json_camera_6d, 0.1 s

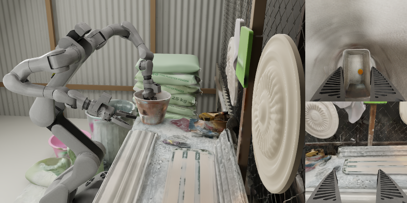R -105 108 1595, 93 37 2, -12 35 -93, 118. L -2 77 2131, 13 97 23, -65 26 -72, 81. Camera 865, 0 -94 -34
{"right": {"position": [-0.105, 0.108, 1.595], "rotation": [0.345, -0.864, -0.367, -0.121, 0.347, -0.930], "gripper": 0.118}, "left": {"position": [-0.002, 0.077, 2.131], "rotation": [0.749, 0.058, -0.660, -0.650, 0.255, -0.715], "gripper": 0.081}}

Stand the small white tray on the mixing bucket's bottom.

{"right": {"position": [-0.105, 0.108, 1.595], "rotation": [0.345, -0.864, -0.367, -0.121, 0.347, -0.930], "gripper": 0.118}, "left": {"position": [0.000, 0.078, 2.132], "rotation": [0.749, 0.058, -0.660, -0.651, 0.256, -0.715], "gripper": 0.096}}
